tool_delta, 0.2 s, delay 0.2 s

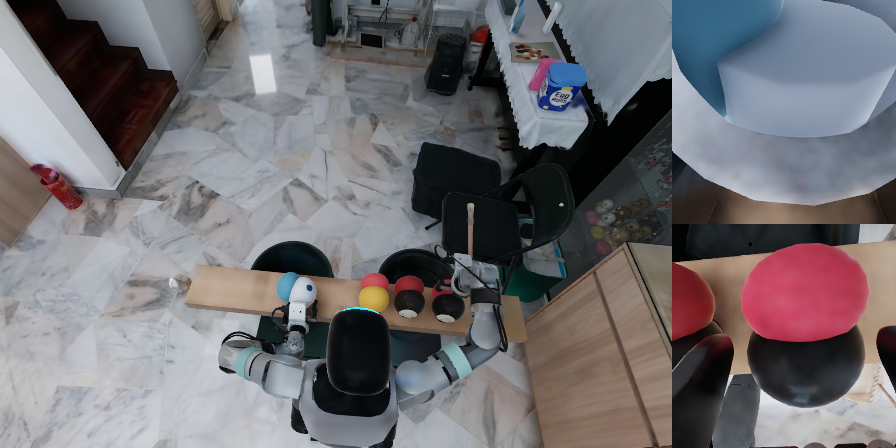R 353 950 418, 4 98 21, 99 -1 -13, 75. L -92 1065 429, 8 31 95, 100 1 -9, 68. Camera 1869, 1 82 57, 100 -1 0

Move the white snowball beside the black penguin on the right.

R510480485506507487501 L498501494500500500501
